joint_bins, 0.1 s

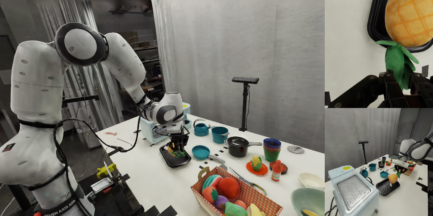R joints -16 23 13 -131 -9 153 98, 528 -12 128, 0 2 -100, 100 -6 0, 21. Camera 121 -551 636, 51 80 -33, 80 -58 -16

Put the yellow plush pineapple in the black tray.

127 128 129 128 127 128 129 0
